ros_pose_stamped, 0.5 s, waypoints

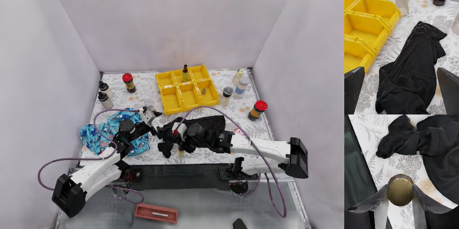R 115 -6 148, 28 70 -65, 93 -36 0, 27. L 216 74 219, 53 -85 -2, -85 -53 0, 90. Camera -188 19 949, 51 2 -86, -1 -100 -3
right_pose: {position: {x: 0.1146, y: -0.0065, z: 0.1475}, orientation: {x: -0.751, y: -0.513, z: -0.343, w: 0.235}}
right_gripper: {position: 0.0269}
left_pose: {position: {x: 0.2160, y: 0.0736, z: 0.2195}, orientation: {x: 0.624, y: -0.348, z: 0.611, w: 0.341}}
left_gripper: {position: 0.0896}

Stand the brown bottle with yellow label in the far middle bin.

right_pose: {position: {x: 0.1157, y: -0.0069, z: 0.2303}, orientation: {x: -0.752, y: -0.514, z: -0.340, w: 0.233}}
right_gripper: {position: 0.0000}
left_gripper: {position: 0.0906}
